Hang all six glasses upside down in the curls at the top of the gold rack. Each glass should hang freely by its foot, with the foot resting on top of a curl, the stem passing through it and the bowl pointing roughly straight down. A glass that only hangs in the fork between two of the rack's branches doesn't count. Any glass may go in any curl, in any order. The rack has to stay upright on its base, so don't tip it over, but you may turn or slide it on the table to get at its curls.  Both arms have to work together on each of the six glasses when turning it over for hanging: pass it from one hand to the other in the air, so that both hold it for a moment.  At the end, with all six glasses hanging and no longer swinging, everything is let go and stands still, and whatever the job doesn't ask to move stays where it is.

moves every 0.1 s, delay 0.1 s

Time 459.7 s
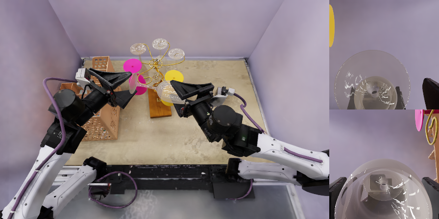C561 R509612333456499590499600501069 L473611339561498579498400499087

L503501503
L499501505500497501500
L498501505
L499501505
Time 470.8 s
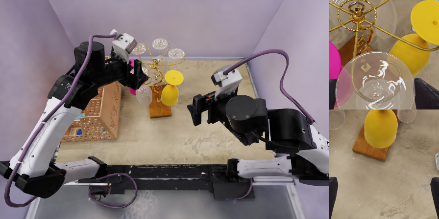C561 R529613323457534584589501545087 L479618356562537569576494435069

L513508500504498503490
L514511506503497503490
L515515510502497503490
L512515511501498503490
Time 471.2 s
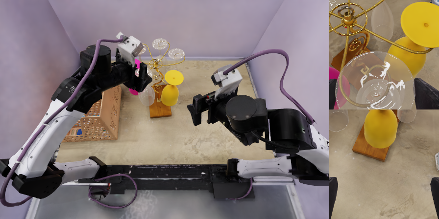C561 R530613323457534584589501545087 L483619355561536570576498435069

L510516512501498502490
L509514511
L509513508
L509513508
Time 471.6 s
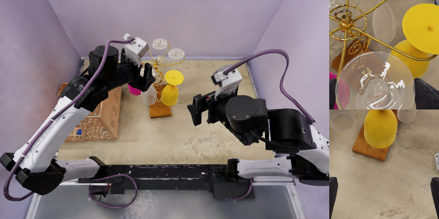C561 R530613323457534584589501545087 L485622358560537571577499436069

L507512505
L504512503
L501512500502499499490
L501513500
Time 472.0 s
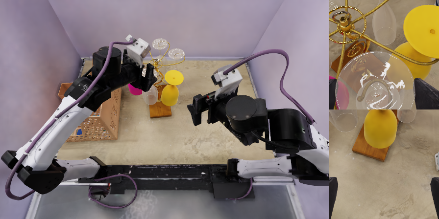C561 R530613323457534584589501545087 L487624359560537571577500436069

L501513499
L501504498502500498490
L501499498503500498490
L501498498503500498490
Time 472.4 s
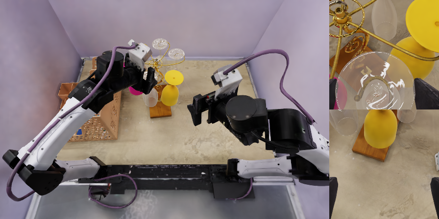C561 R530613323457534584589501545087 L487628359559538571577499436069

L501499498502500498490
L501499498
L501500497
L500500497
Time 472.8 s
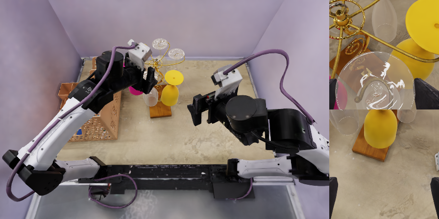C561 R530613323457534584589501545087 L487627359560537571577500436069

L501499498
hold
hold
hold
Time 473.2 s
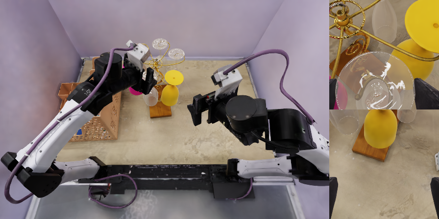C561 R530613323457534584589501545087 L486627359560535572577500436069

L501502500
L501502500
L500502500
L500502501
L500502501
L500502501
L500502501
L500502501
L500502501
hold
L500502500
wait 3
L500501500500500501519
L500501500500500501519
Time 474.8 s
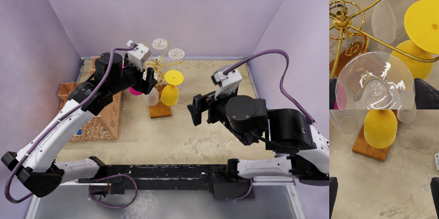C561 R530613323457534584589501545087 L487627359560535572577499436070

L500501500500500501517
hold
hold
hold
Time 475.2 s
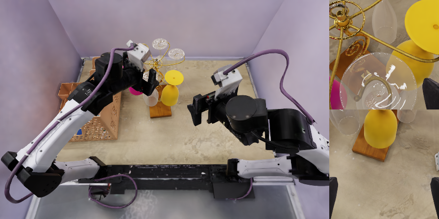C561 R530613323457534584589501545087 L487627359560535572577500436087

hold
L499496499
L498490498
L487477493
L476465487
L464465488
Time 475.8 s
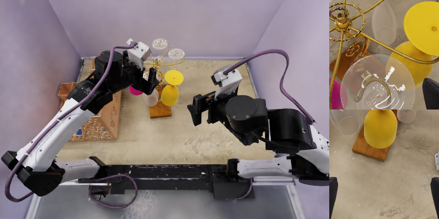C561 R530613323457534584589501545087 L486624359560535572577500436087

L454473491
L451482492498502502500
L466490490497505503500
L470491490498507502500
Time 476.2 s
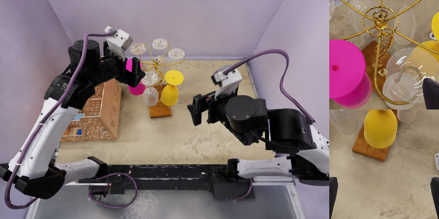C561 R530613323457534584589501545087 L472615360556534576581500441087

L469492491498508502500
L461493495498506502500
L471493494498506501500
L475494494499508501500
